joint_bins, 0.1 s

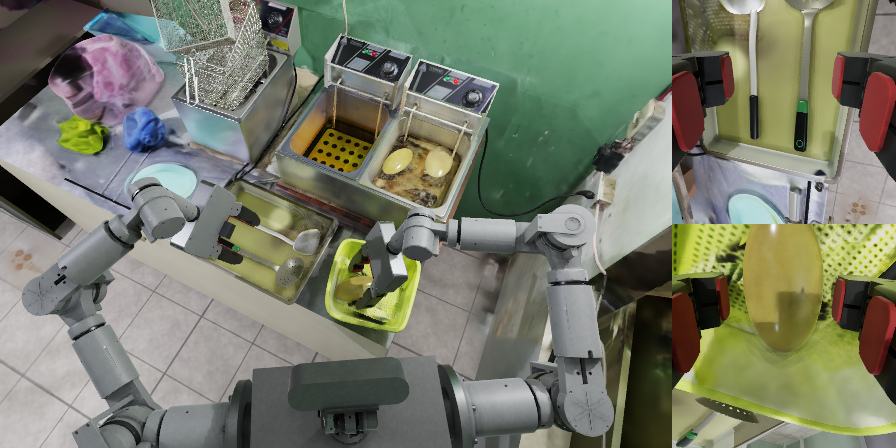R joints 14 85 -16 -83 -68 -61 -24, 393 -73 28, -2 29 -96, -100 -10 -1, 106. L joints -21 61 -4 -84 -103 89 62, 515 270 190, 21 -20 -96, -82 50 -29, 106. Camera -14 12 1239, 47 -2 -88, -7 -100 -2

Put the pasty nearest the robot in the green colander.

128 128 128 128 128 128 128 169 128 128 128 128 128 128 128 255
